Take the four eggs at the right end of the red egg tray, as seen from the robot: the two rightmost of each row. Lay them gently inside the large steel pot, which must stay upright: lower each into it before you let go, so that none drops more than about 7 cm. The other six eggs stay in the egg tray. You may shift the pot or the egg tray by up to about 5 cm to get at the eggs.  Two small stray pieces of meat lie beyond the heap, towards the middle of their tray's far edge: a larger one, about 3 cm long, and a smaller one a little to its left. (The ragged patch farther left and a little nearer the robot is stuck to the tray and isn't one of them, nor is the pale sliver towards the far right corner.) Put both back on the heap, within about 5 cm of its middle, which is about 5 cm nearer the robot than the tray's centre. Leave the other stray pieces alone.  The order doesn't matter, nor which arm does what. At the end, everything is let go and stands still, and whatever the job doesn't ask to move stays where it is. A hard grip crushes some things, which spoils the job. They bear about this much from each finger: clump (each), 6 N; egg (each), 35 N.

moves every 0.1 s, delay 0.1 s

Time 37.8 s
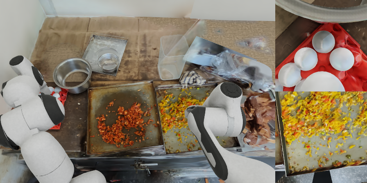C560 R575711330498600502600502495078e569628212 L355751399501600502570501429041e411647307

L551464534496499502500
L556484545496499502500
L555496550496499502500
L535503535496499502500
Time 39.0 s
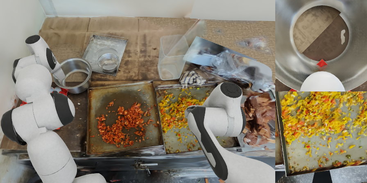C560 R575711330498600502600502495078e569628212 L377739415500600500570500429041e418646310

hold
hold
hold
hold
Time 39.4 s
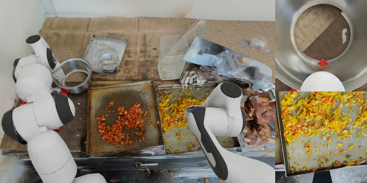C560 R575711330498600502600502495078e569628212 L377739415500600499571500429041e418647311

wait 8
L509499511
L518499523
L530500539
L538502552
L541514560
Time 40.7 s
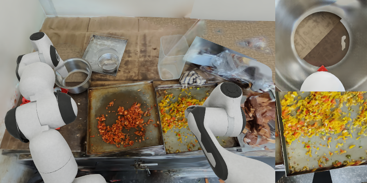C560 R575711330498600502600502495078e569628212 L382737420499600499571500429041e420649313

L540524563
L530545555
L520560545
L508567531
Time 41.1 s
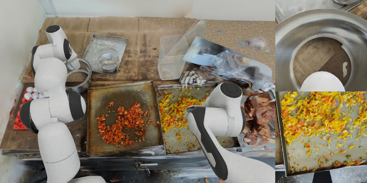C560 R575711330498600502600502495078e569628212 L396743434499600499570500429041e423659322

L500567521
L496555515
L495543513503500499500
L495526512504500499500
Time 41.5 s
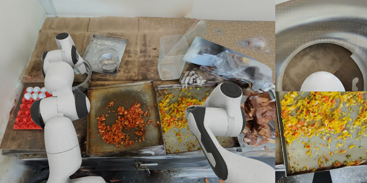C560 R575711330498600502600502495078e569628212 L398763438499600496570498429041e423673328

L495513511504500499500
L496504510504500499500
L496501509504500499500
L496502508504500499500
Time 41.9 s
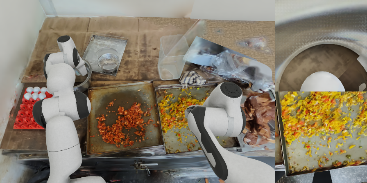C560 R575711330498600502600502495078e569628212 L398766439499600496570498429041e423676329

L496503507503500499500
L497504506
L498504504
L499503503
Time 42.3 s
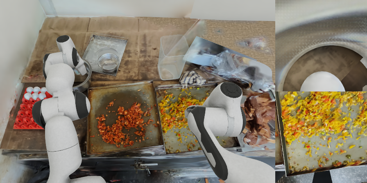C560 R575711330498600502600502495078e569628212 L397766440500600499571499429041e422677330

L500502502
hold
hold
hold
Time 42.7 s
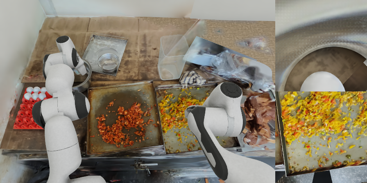C560 R575711330498600502600502495078e569628212 L397767441500600499571500429041e422678330

hold
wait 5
L501499499500500500514
L501499499500500500514
L501499499500500500509
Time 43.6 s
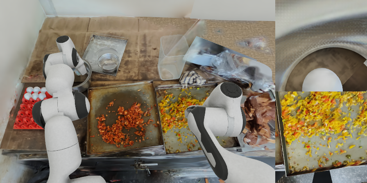C560 R575711330498600502600502495078e569628212 L397767441500600499571500429055e422678330

L501499499
L501499499
L501499499
L498480495
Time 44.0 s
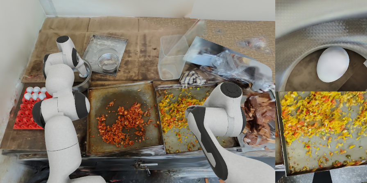C560 R575711330498600502600502495078e569628212 L397767441500600499571500429055e422677330

L496462492
L483448472
L470441449
L457456424497500499500
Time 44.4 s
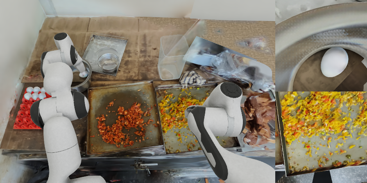C560 R575711330498600502600502495078e569628212 L395758441499600502570502429055e421672327

L449473408497500499500
L448492400
L451505398
L459513405
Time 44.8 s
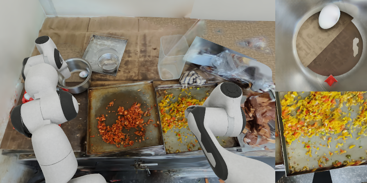C560 R575711330498600502600502495078e569628212 L375750418499600499571500429055e416654316

L465517413
L481511439
L494505462
L504499481
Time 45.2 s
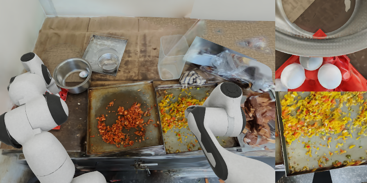C560 R575711330498600502600502495078e569628212 L365755399499600498570499429055e413646308

L507496491
L506496495
L505497495
L504498496
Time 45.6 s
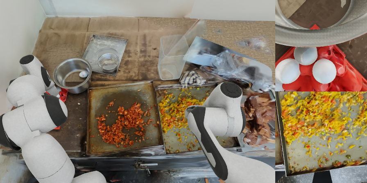C560 R575711330498600502600502495078e569628212 L365755397499600499570500429055e413644306

L503499497
L502499498
hold
hold
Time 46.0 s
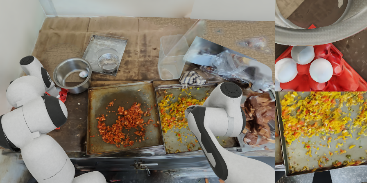C560 R575711330498600502600502495078e569628212 L366754396499600499570500429055e414643305

hold
hold
hold
hold
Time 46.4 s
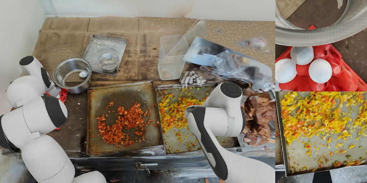C560 R575711330498600502600502495078e569628212 L366754396500600499570500429055e414643305

hold
L499501501
L499501501
L498514504500501499500
L496527506
L496538506501501499500
L496545506
L497544505
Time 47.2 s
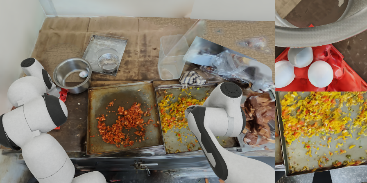C560 R575711330498600502600502495078e569628212 L366761396500600500570500428055e413646307

L497540505
L498533504
L498528503
L497522503
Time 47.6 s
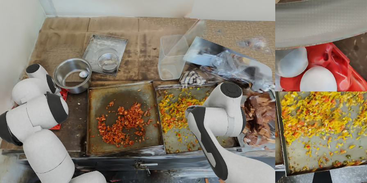C560 R575711330498600502600502495078e569628212 L367771395500600500570500428055e411650311

L497519502
L497513503
L497509503
L497506504
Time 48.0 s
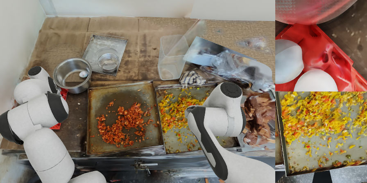C560 R575711330498600502600502495078e569628212 L367774395500600500570500428055e411652312

L497505504
L497505504
L497505504
L497505504
L497504504
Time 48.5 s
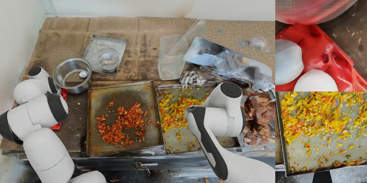C560 R575711330498600502600502495078e569628212 L367775395501600500570500428055e410653313

L498503503
L499501502
hold
hold
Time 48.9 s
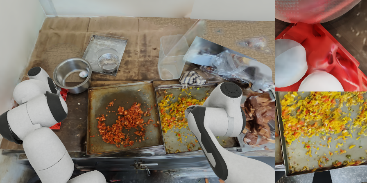C560 R575711330498600502600502495078e569628212 L366776396501600500570500428055e409654313

hold
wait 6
L501499498500500500486
L501499498500500500486
L502499497
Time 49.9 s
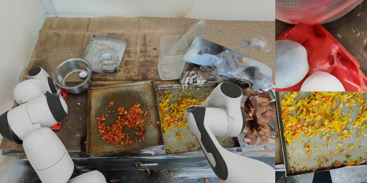C560 R575711330498600502600502495078e569628212 L366776396501600501570500428043e409654313

L503499495
L504491493
L505484491
L505468490
L505454490
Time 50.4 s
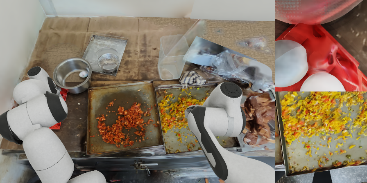C560 R575711330498600502600502495078e569628212 L366774396501600501570500428043e410652312

L503437486
L500426482
L502419485
L504418489497500500500
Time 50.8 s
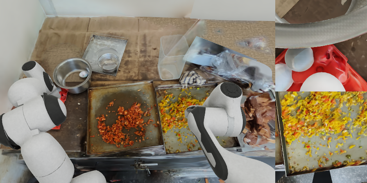C560 R575711330498600502600502495078e569628212 L366759396501600502570501428043e412645307

L518437510497501501500
L531457530496501502500
L540478547496500502500
L543493557496499503500
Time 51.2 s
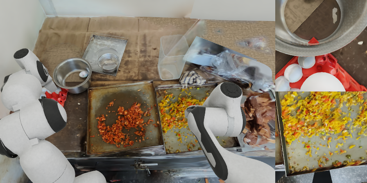C560 R575711330498600502600502495078e569628212 L371740400502600503568500427043e416639300

L528501543496498503500
L511506527496497503500
L497506512496497503500
L491503504496497503500
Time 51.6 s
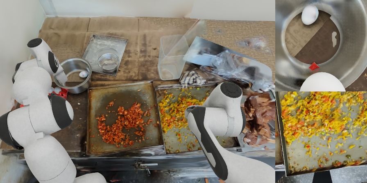C560 R575711330498600502600502495078e569628212 L382739411502600502568500426043e419642306

L492500501497497503500
L493499501497497503500
L495499501498498502500
L498500501
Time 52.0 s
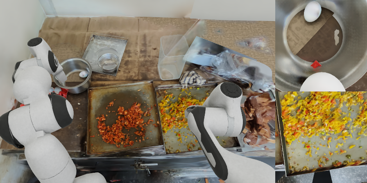C560 R575711330498600502600502495078e569628212 L380739412501600500569500428043e418643307

hold
hold
hold
hold
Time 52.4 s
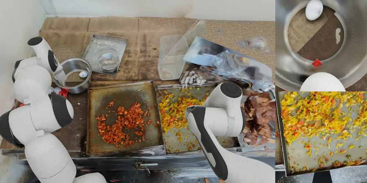C560 R575711330498600502600502495078e569628212 L380739412500600499570500428043e418644307

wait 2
L515504507
L528508514
L536529518
L538548521
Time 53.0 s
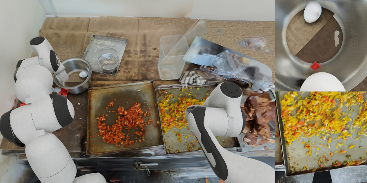C560 R575711330498600502600502495078e569628212 L385741414500600499569499428043e419645309

L526563517
L513570513
L502562509
L497550507
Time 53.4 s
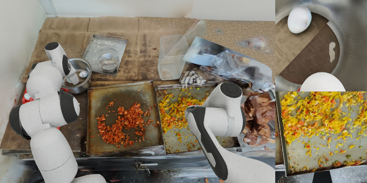C560 R575711330498600502600502495078e569628212 L392757416501600497569497428043e420651315

L497528507
L497512507503500501500
L497501506503500501500
L497497505503500501500
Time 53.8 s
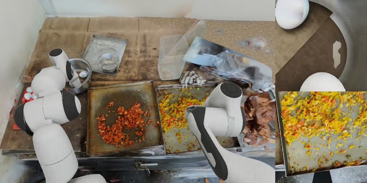C560 R575711330498600502600502495078e569628212 L392767417500600497569497428043e419656319

L498498504503499501500
L498499503
L499500502
hold
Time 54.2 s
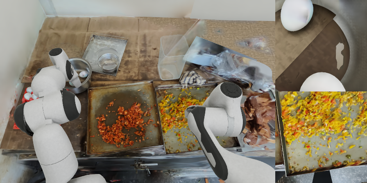C560 R575711330498600502600502495078e569628212 L392766418500600498570499428043e419656319

hold
L500502498
L500502497
L501502497
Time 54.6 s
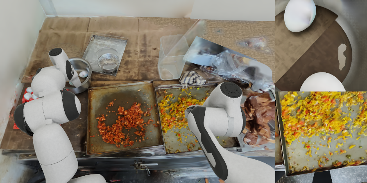C560 R575711330498600502600502495078e569628212 L392766418499600499570500428043e419656319

L501501498
hold
hold
hold
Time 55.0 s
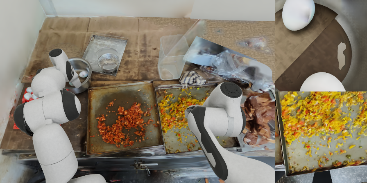C560 R575711330498600502600502495078e569628212 L392767418499600499570500428043e419656319

hold
L501498500500501500517
L501498500500501500517
L500498500500500500511
hold
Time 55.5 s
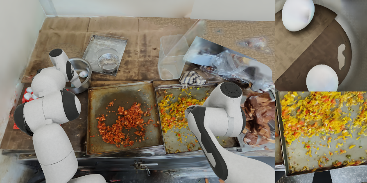C560 R575711330498600502600502495078e569628212 L392767418499600499570500428061e419656319

hold
hold
L500480499500501500500
L500461499
L486443495500512498500
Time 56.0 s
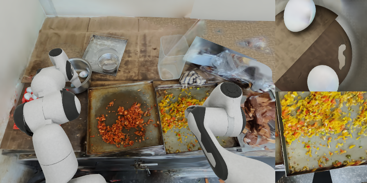C560 R575711330498600502600502495078e569628212 L391764419499600501570501428060e419654317

L473431489499521497500
L452447481499531496500
L436469477499536495500
L427495476499539494500
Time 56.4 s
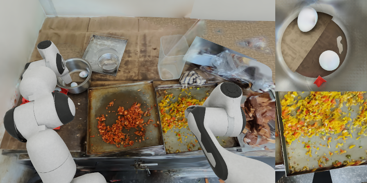C560 R575711330498600502600502495078e569628212 L380746416501600503551502414060e415649311

L424512478499540494500
L432528484499536494500
L439540490499532494500
L462535499499522495500
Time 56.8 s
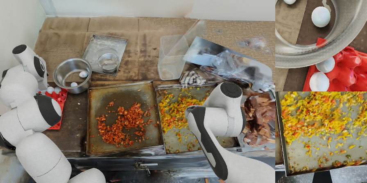C560 R575711330498600502600502495078e569628212 L359748408504600502523501403060e406650308

L482526505499514496500e476527509
L496514510499508497500e486519507
L502505510499506498500
L501502508499504498500
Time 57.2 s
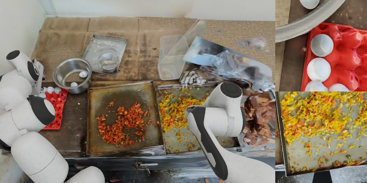C560 R575711330498600502600502495078e569628212 L352755407506600502510501401060e399655309

L500503505498504498500
L498504503499503498500
L498505503
L499504502
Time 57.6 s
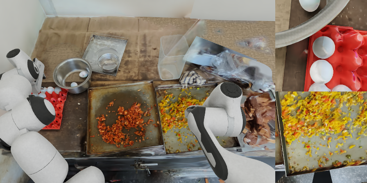C560 R575711330498600502600502495078e569628212 L352755409508600500507500400060e399657310

L500502501
hold
L501498499
L501498499
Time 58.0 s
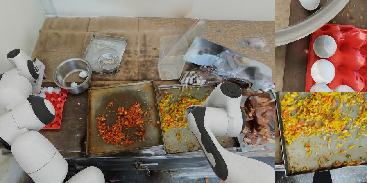C560 R575711330498600502600502495078e569628212 L352756409508600500506500400060e398658310

L501498499
L501498498
L501498498
L501498498
L501498499
L501499499
L501511500500499498500
L501524501500499497500
L503535501500499496500
L504544502500499496500e481525504
L504544504501499497500e479526503
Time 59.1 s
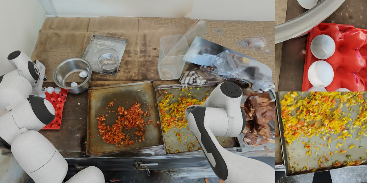C560 R575711330498600502600502495078e569628212 L353760408510599499507498400060e397660311

L501541506
L499535506503498501500
L499530505502497502500
L501525505502498503500e487516499
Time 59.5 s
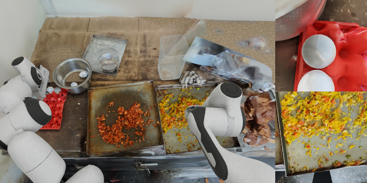C560 R575711330498600502600502495078e569628212 L354771407514599498505498400060e392665311

L501521505502498503500e486514497
L500515505502497503500
L498512504502497502500
L498509504502497502500
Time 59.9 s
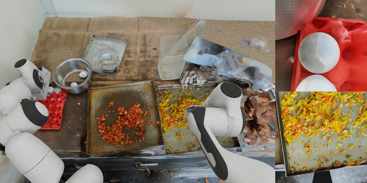C560 R575711330498600502600502495078e569628212 L355775407514599498505498400060e389667310

L499508505502497502500
L500508505502498503500
L500509505501498503500
L500508503
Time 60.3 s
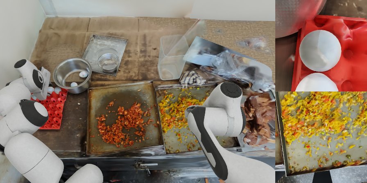C560 R575711330498600502600502495078e569628212 L354775408513599500506499400060e389668310

L501506502
L500503501
hold
hold
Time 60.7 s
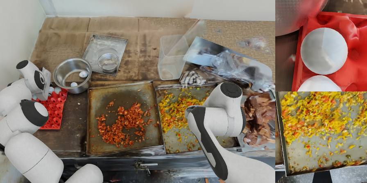C560 R575711330498600502600502495078e569628212 L355777408512599500507499400060e389669311

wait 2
L500498500500500500481
L500498499500500500481
L500498499500500500495
L500498499
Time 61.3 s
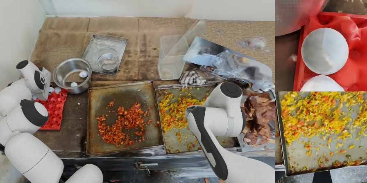C560 R575711330498600502600502495078e569628212 L355777408512599500507499400044e388669310

L501498498
L502498496
L503490494e493493489
L504483492e493487485
L502467491
L499455488
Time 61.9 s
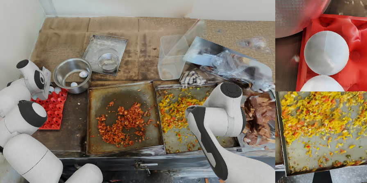C560 R575711330498600502600502495078e569628212 L355774409511599502507501400044e388667309

L495438485498500500500
L493426482497500501500
L501420486497500503500
L510419490497500504500e516458476
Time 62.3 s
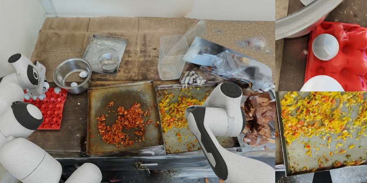C560 R575711330498600502600502495078e569628212 L352758409509600503508502400044e388661305

L535440505497500505500e520469489
L555462517496501506500
L566485525496501505500
L569497530496500505500
